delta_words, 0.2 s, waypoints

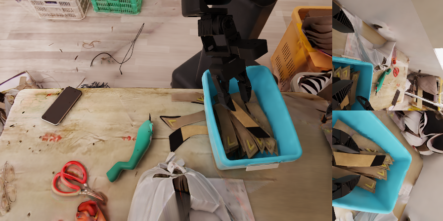R 216 552 303, 40 74 -54, -81 1 -59, 50. L 335 404 138, -78 57 -26, -30 2 95, 94. Camera 723, 0 89 45, 100 0 0

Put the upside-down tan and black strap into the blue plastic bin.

R left 32 up 50 away 3 tipnear 1 open 1
